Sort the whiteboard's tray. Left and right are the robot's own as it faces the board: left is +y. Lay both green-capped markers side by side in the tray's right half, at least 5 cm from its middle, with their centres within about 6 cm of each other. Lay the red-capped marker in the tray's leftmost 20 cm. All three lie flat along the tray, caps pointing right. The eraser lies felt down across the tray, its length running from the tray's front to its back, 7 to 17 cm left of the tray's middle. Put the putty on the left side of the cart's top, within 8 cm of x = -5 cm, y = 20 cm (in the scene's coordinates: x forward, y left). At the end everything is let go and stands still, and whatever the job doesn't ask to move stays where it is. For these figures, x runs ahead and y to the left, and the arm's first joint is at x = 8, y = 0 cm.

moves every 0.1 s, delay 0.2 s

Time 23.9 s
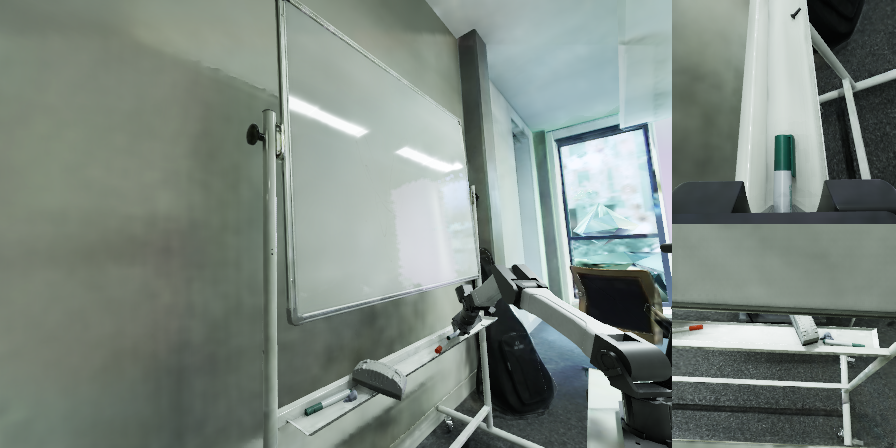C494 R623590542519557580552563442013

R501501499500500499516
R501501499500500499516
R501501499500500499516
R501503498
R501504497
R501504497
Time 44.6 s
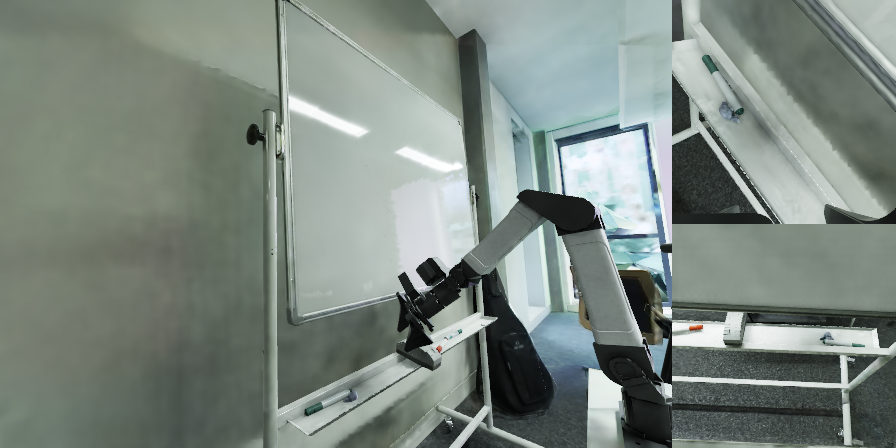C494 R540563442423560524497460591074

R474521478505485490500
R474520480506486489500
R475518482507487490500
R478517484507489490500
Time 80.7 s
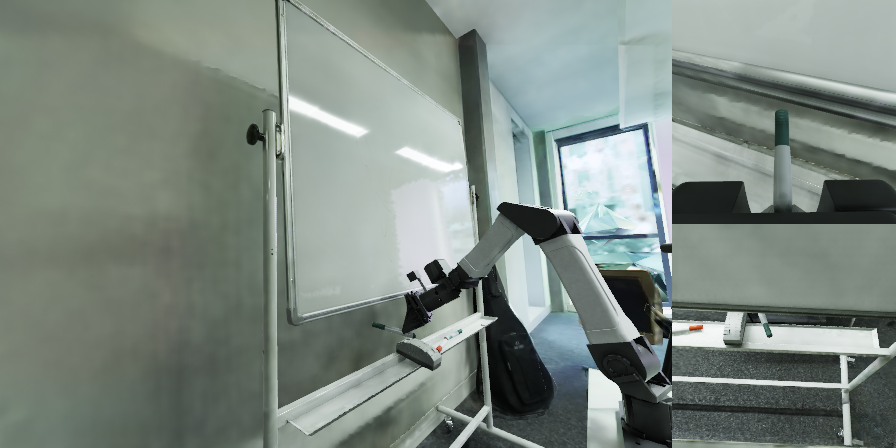C494 R547562463420549534542506591013

R526472532496529508490
R527472534497529509490
R527471536498529509490
R528471539499530509490
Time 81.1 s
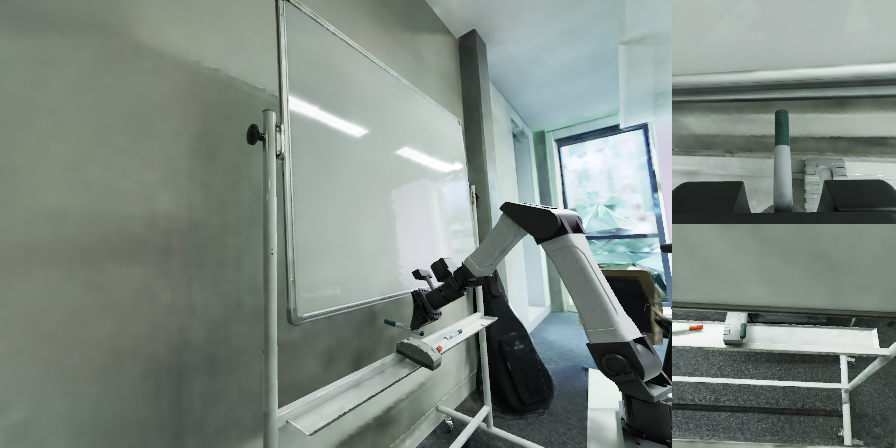C494 R558563471432553551567516572013

R528472541499530509490
R529477541499530509490
R531484540497529509490
R533494539496529509490
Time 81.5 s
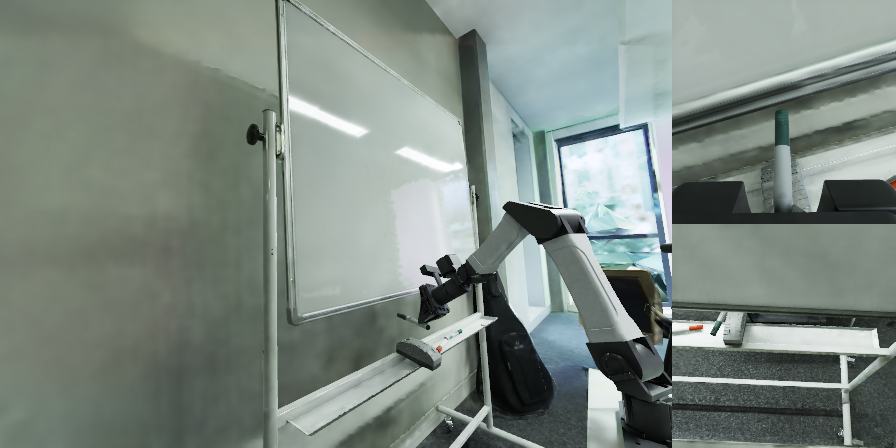C494 R567560480446552566583523550013

R534500538495529508490
R524499527496522506490
R523497527496521506490
R525497529497522507490
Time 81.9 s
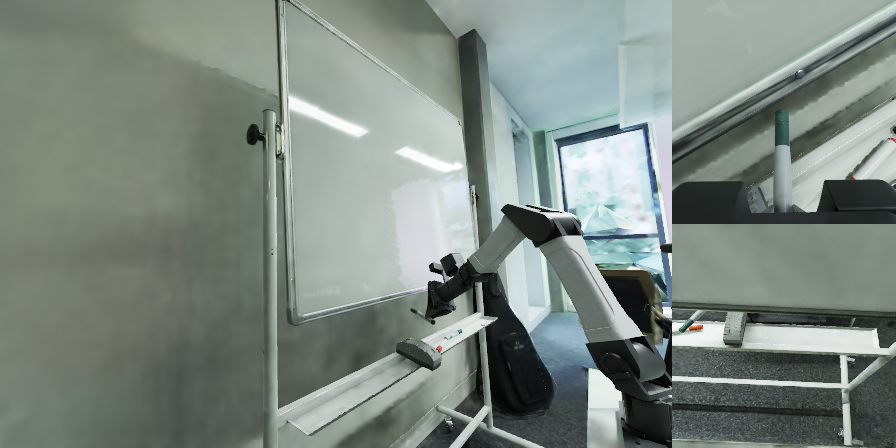C494 R576559490460552576592529528013

R521496526498519506490
R526501527497521506490
R527503528496522506490
R522501525497519506490
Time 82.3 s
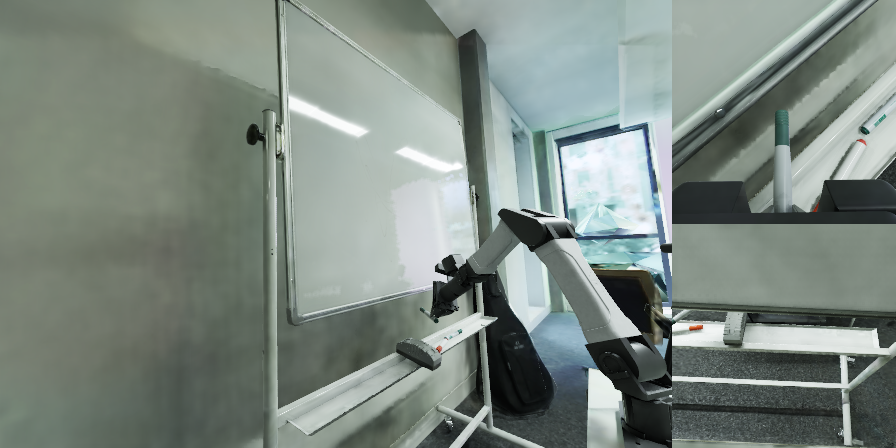C494 R585561499475554581594534507013

R525503527497521506490
R528505528497522506490
R523503526498519506490
R526506526498521506490
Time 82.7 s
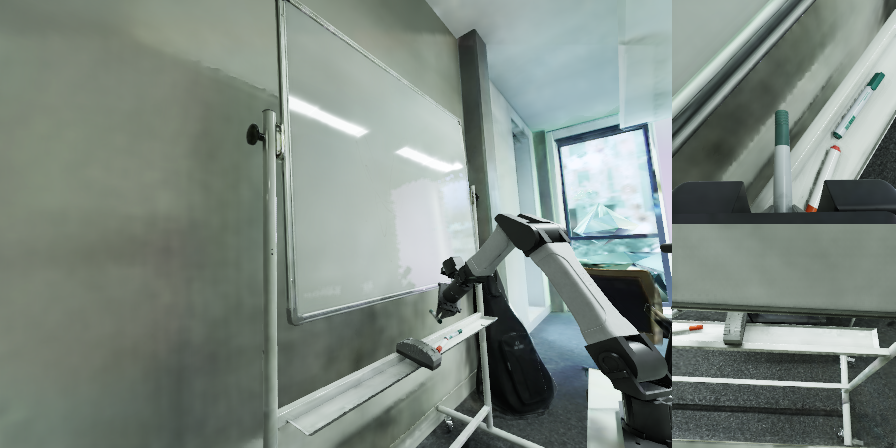C494 R592564507488556582592537489013

R528508526498523507490
R523506524499520506490
R526508524499521507490
R529510524499523507490
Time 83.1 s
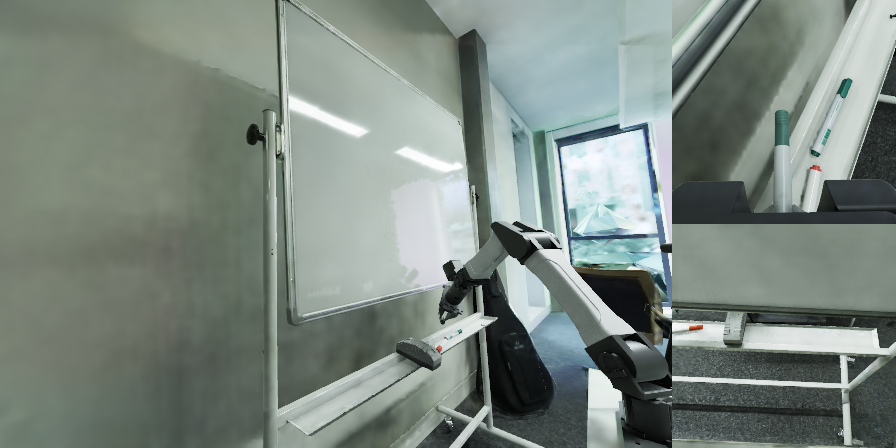C494 R599567515501557582587541471013

R523507522500520506490
R526510521501521506490
R525512519501521506490
R522509519502519506490
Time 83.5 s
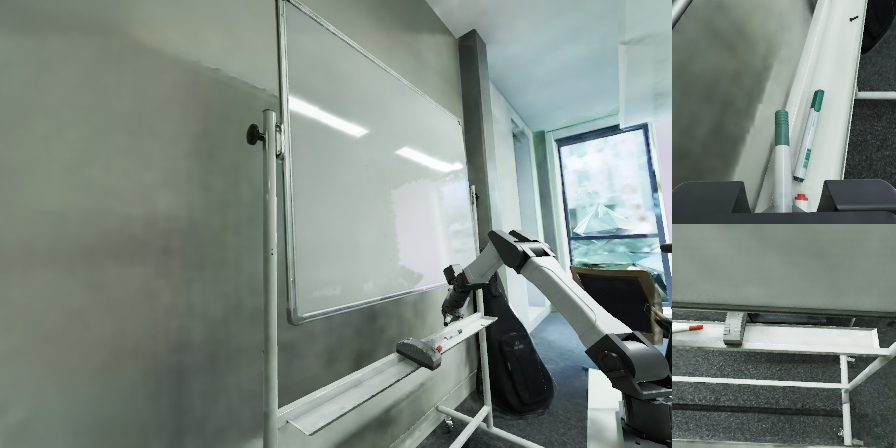C494 R607572522514558580578544455013

R520510516501517505490
R518509513501514504490
R515507512502512504490
R513505510502511503490
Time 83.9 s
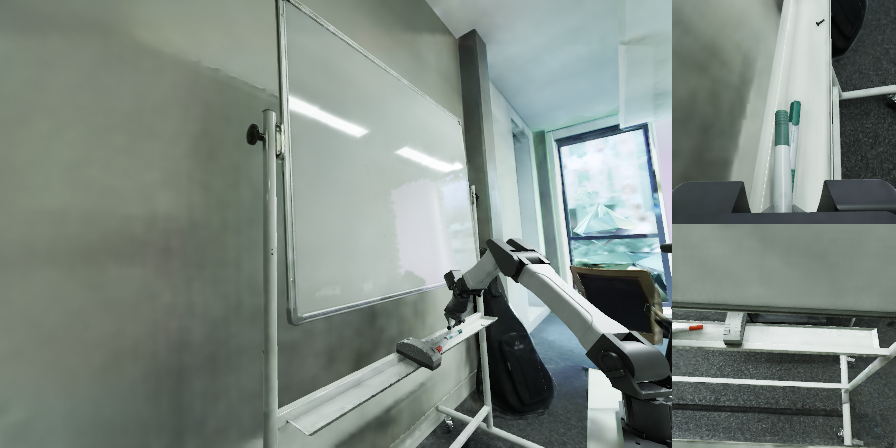C494 R613577527524559577568547443013

R510502508502509502490
R507501507501507502490
R505501507501505501490
R505502507501504501490
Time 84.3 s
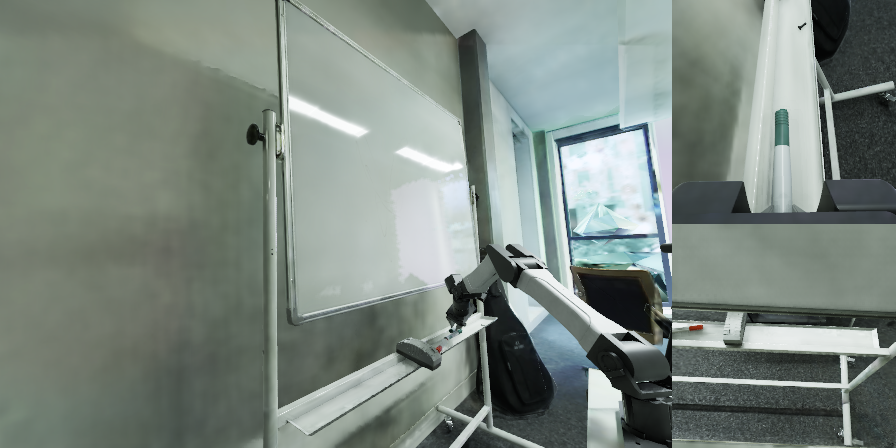C494 R616581530529559575562548438013

R505504506501504501490
R505505505501504501490
R505502505501504501490
R504498505501504501490
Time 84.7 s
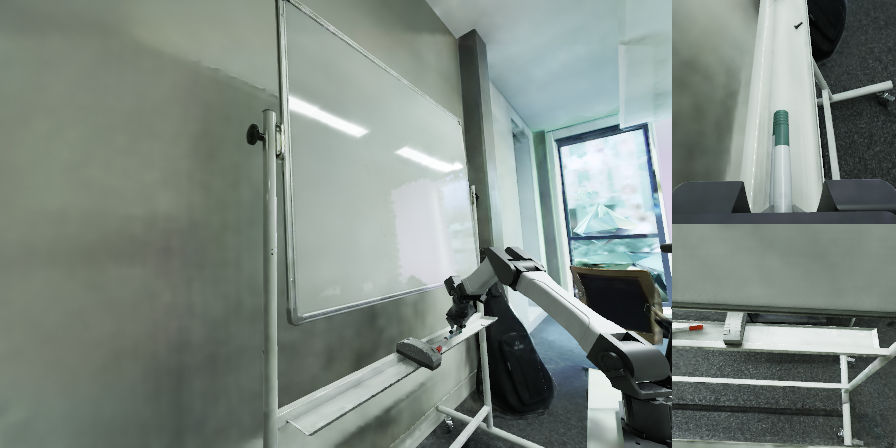C494 R617582531530559575561548437013

R503494506502503501490
R503493505502503501490
R502494504502503501490
R502495504502502501490
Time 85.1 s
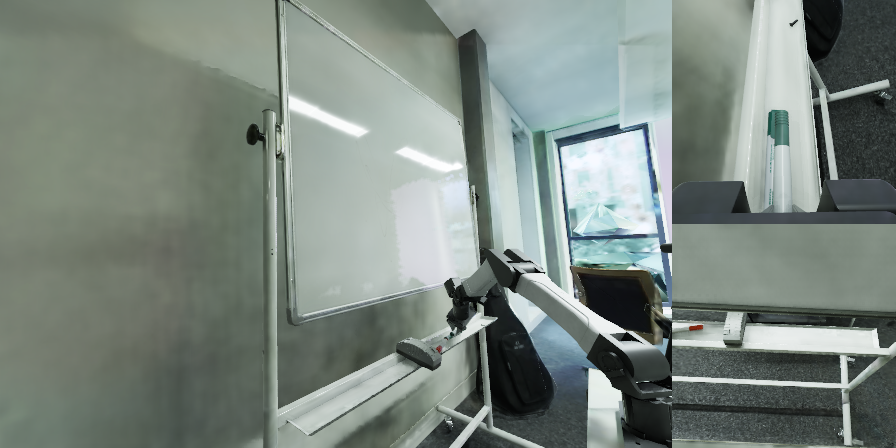C494 R617584531531560574560548436013

R502496503
R502498502
hold
hold
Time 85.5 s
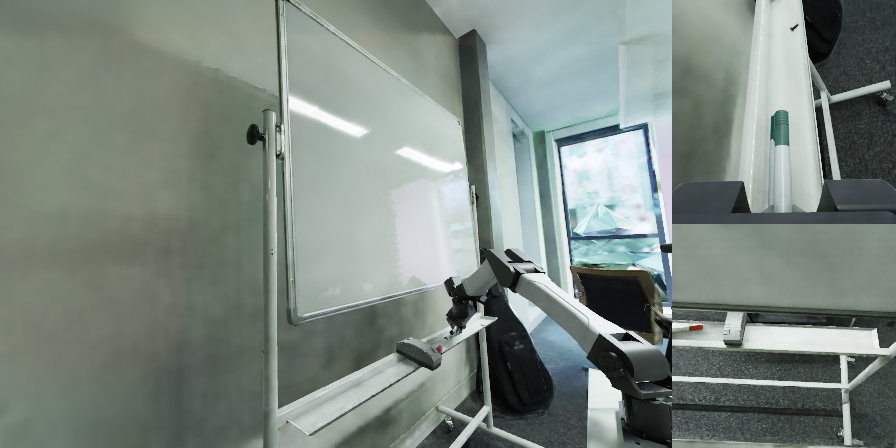C494 R618583532532559574559549436013

hold
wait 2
R501506501499500498490
R502511501498500497490
R503514501497500496490
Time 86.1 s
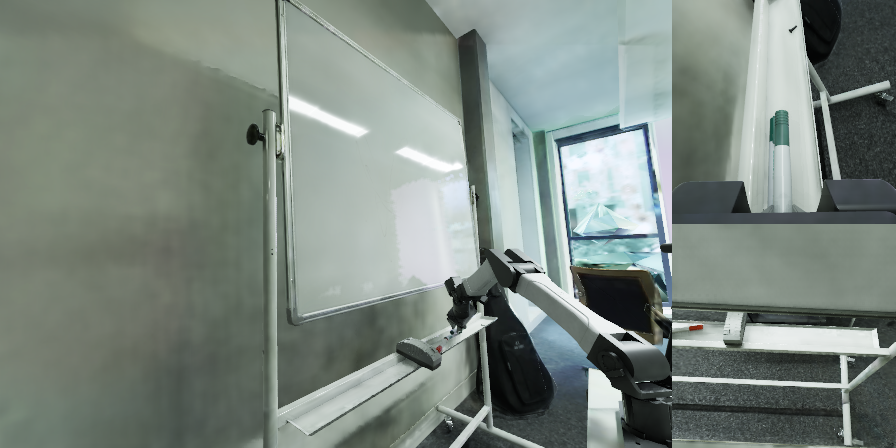C494 R618583532532559574558549435013

R502511499497500496490
R501509499498499497490
R500507500498499497490
R499506502499498497490
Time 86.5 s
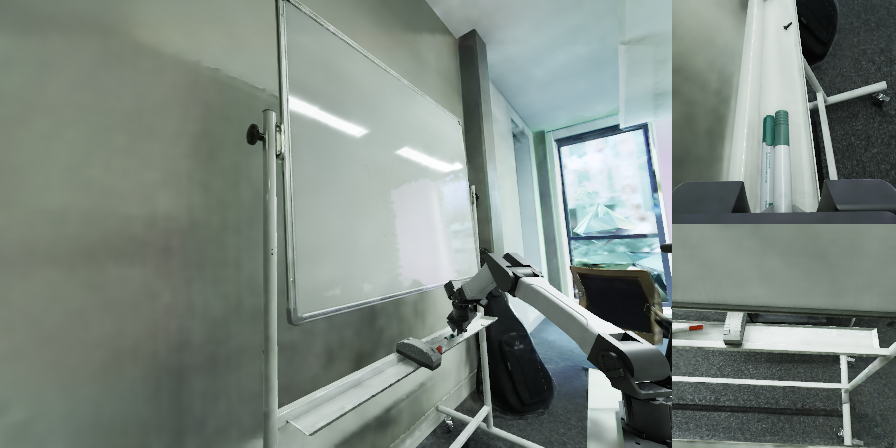C494 R619587533534559573558548434013

R498506502499498497490
R497507501498498497490
R497507502499498498490
R496505501499498498490
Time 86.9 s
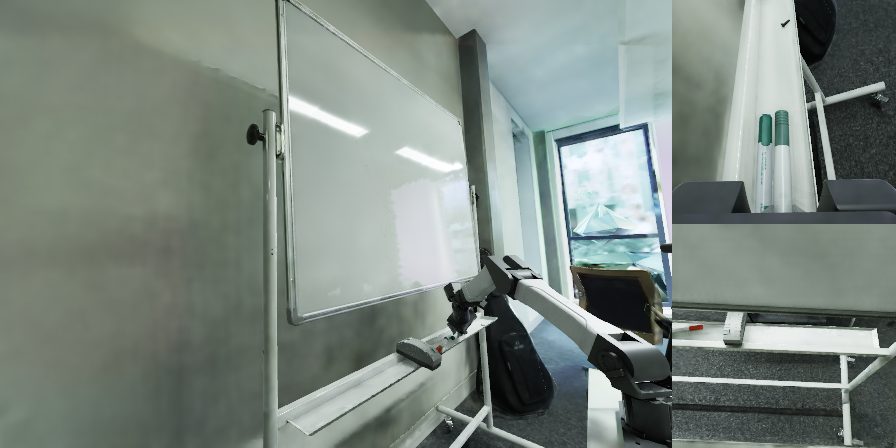C494 R619589533535559573558547434013

R496505498498498498490
R496504498498498498490
R497504498498498498490
R497504498498498498490
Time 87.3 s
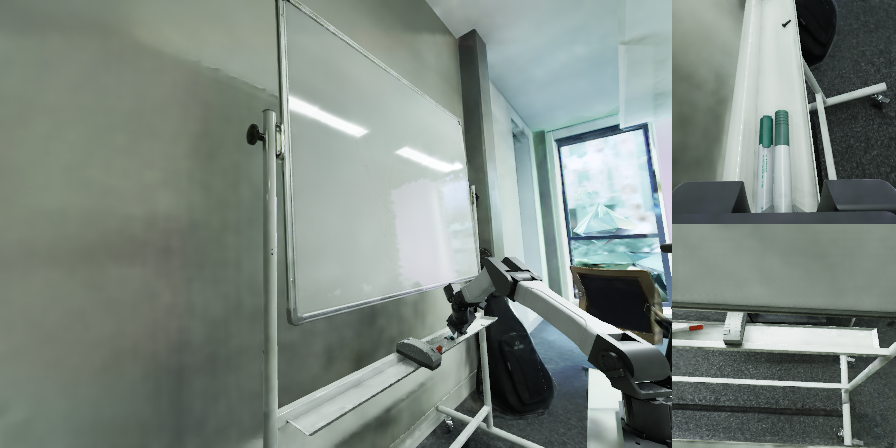C494 R620589534535559573558547434013

R496504497498498498490
R497504497498498498490
R499504498
R500504498
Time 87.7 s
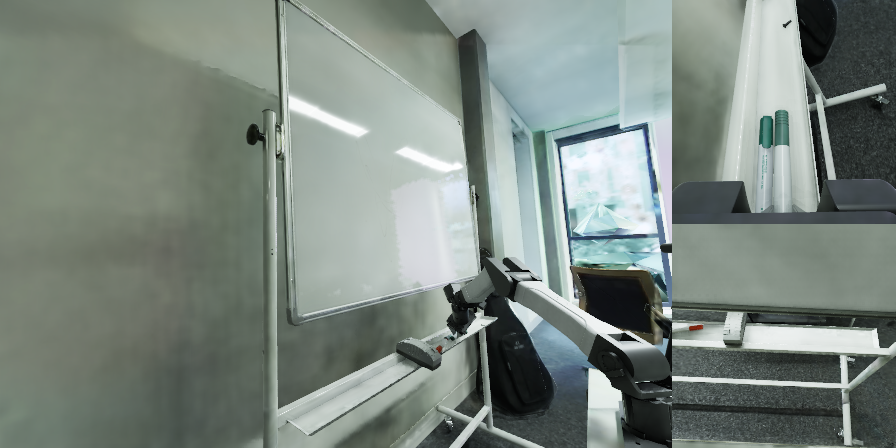C494 R620590534535558573559547434013

R500503498
R500503498
R500503498
R500503498
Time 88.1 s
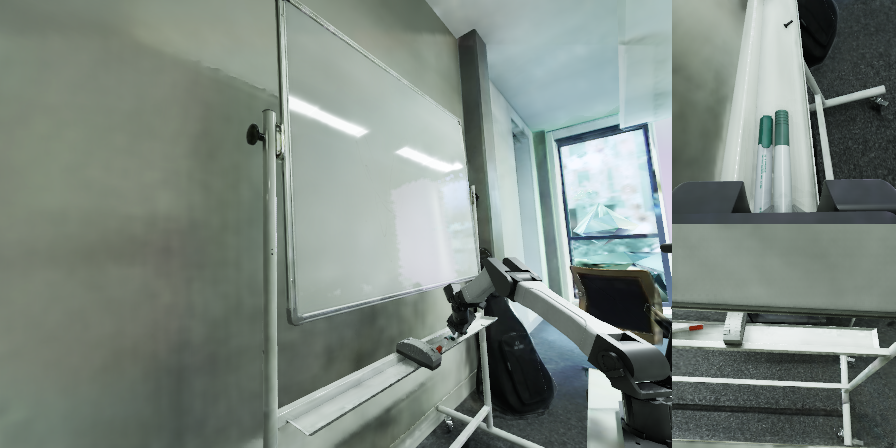C494 R620590534536559573560545434013

R500503498
R500503498
R500503498
R500503498
R500502498
R500502499
R500502499
R500502499500500501516
R500502499500500501516
R499502499500500500516
hold
R499502499
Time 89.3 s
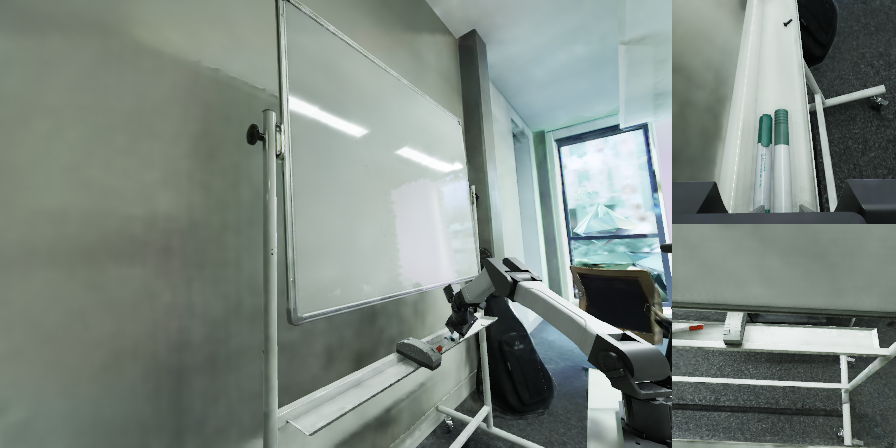C494 R620590534535559573560546434030

R501501499
R499492496
R497484493499500500500
R494476489498499501500
R491469485497498501500
R485463480496496501500
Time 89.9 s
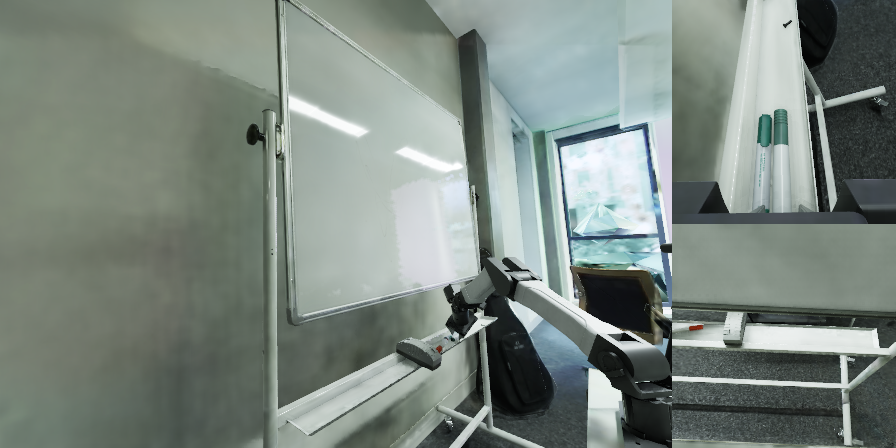C494 R620590533536558573560546434029

R478458478497495501500
R471454475498493501500
R468452471498492501500
R474454478500492502500
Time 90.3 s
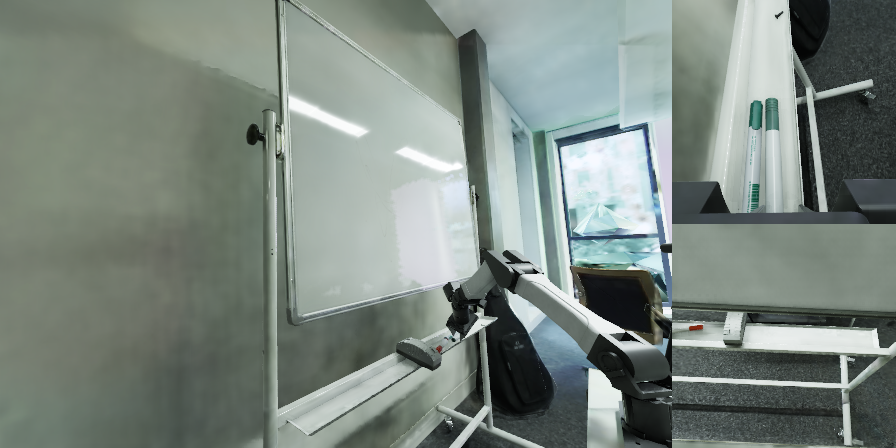C494 R617589526535563569561541432028

R475453480502492502500
R474450480504492503500
R471449475504491504500
R473449485505492504500
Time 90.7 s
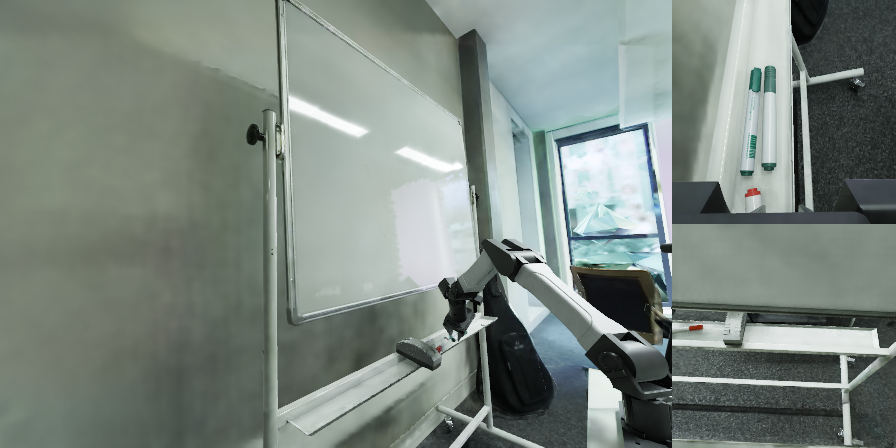C494 R610586515532569565565534432028

R472448486506491505500
R472449484507491505500
R473452476505491505500
R475453484506492505500
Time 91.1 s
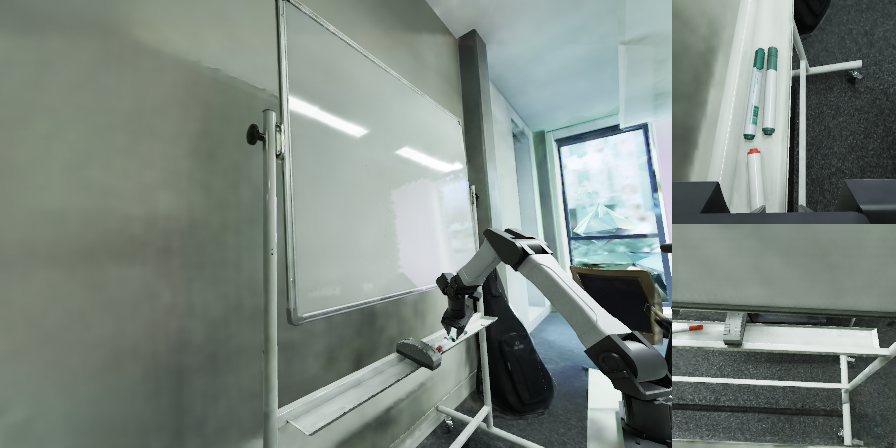C494 R605581505527571564569532435028

R474453490508491506500
R476457491508492506500
R478460491507492505500
R479460496508492505500
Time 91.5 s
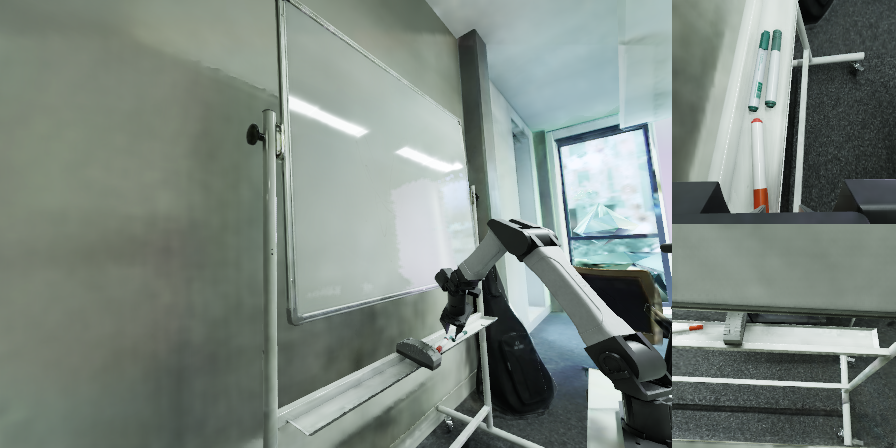C494 R599577496523573564572532438028

R480460499509493506500
R484462502509494505500
R486466508509495505500
R487469513509496505500
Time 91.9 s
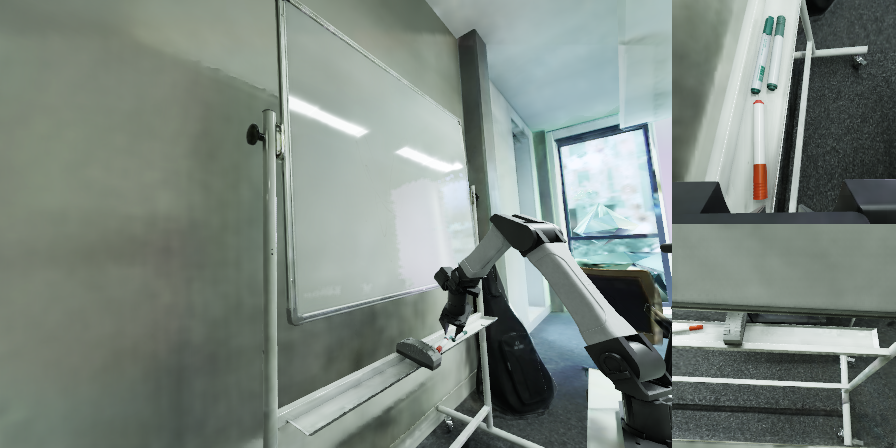C494 R597576491520574564574531441028

R488472515509496505500
R488474516509496505500
R489477517509496505500
R489477517509496505500
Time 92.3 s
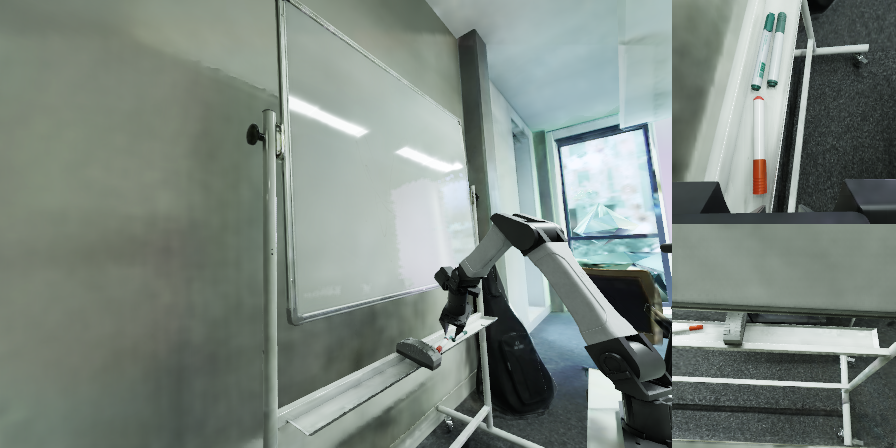C494 R596576490518575564575531442028

R489477516509497505500
R489477515508497504500
R490478515508497504500
R491478515508497504500
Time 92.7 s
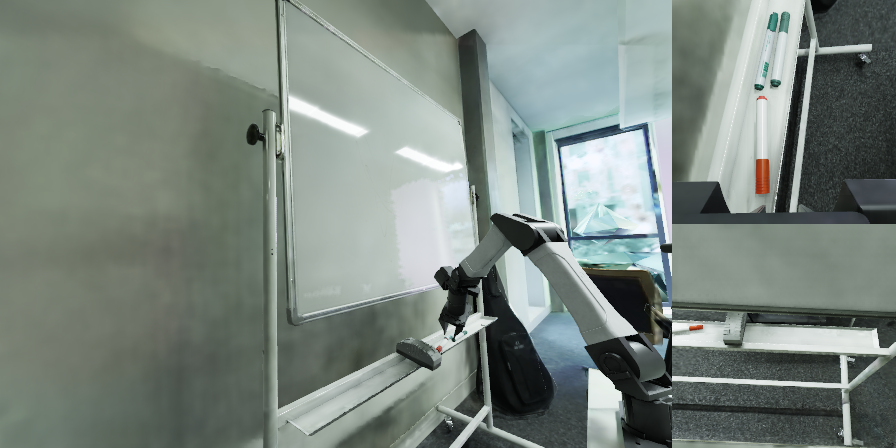C494 R595576491517575564575532442028

R491478515508497504500
R491479514508497504500
R493480512507498503500
R495482509505499502500
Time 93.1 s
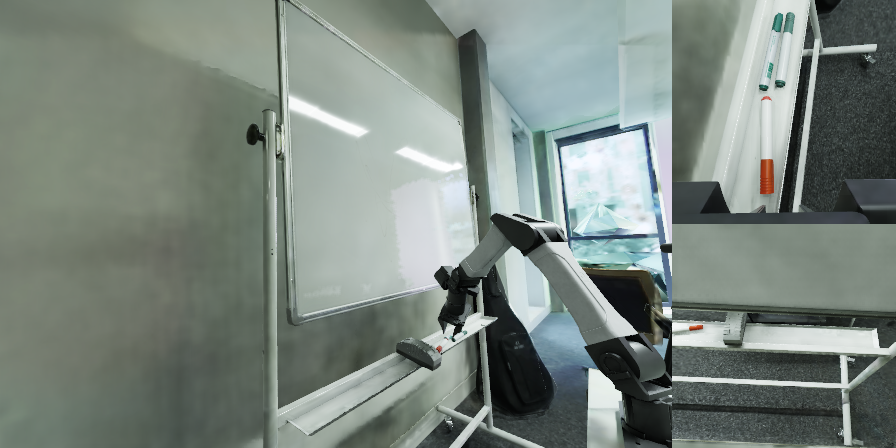C494 R594575492516574566576534444028

R497484507504500501500
R499487505503500501500
R500492501
R500495499
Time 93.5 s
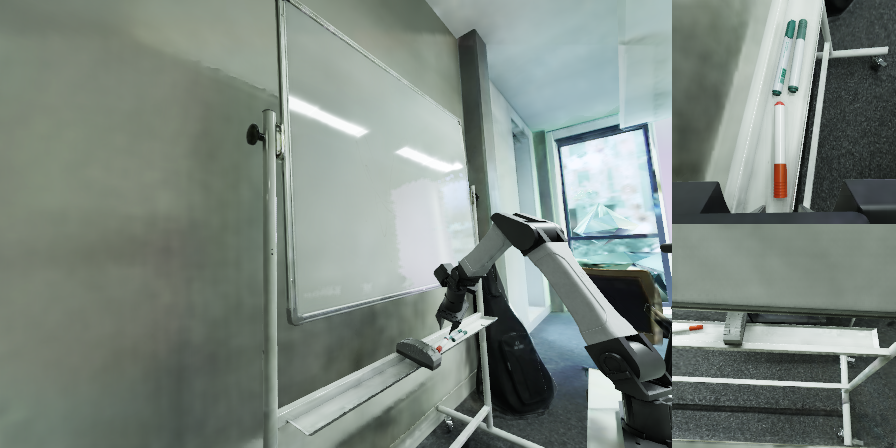C494 R593572494513571569575538446028

R501496499
R501499499
R501501498
R501502498
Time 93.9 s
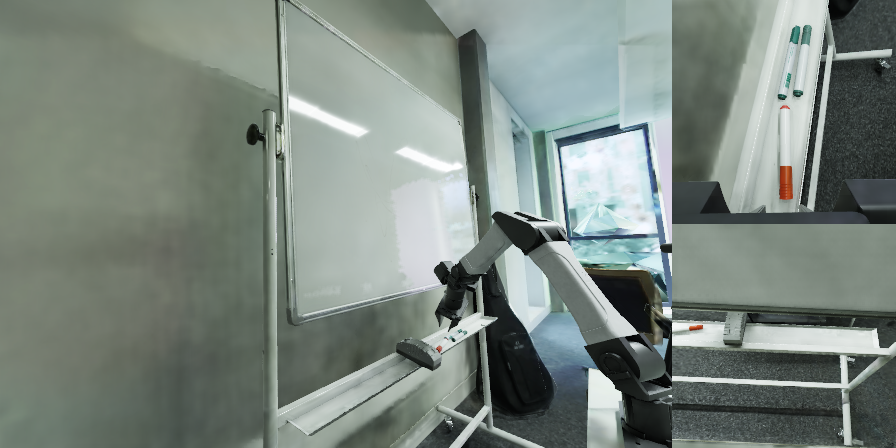C494 R593570495513570570575539447028

R501502498
R501502498
R501502498
R501502498
R501502498
R501502498
R500502498
R502508508499500500505
R503513517499500500505
R503519525
R504530529497499499500
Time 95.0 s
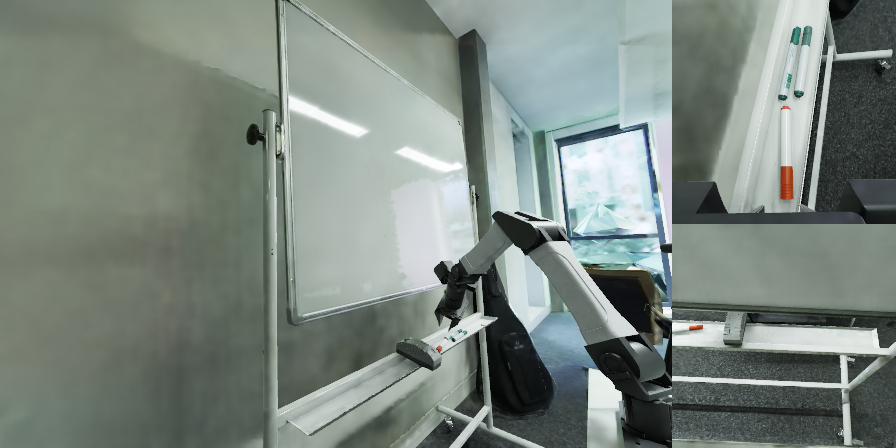C494 R593569496512570571575540448032

R508543524494500498500
R509547521493500498500
R508545517494500498500
R507541516494499499500
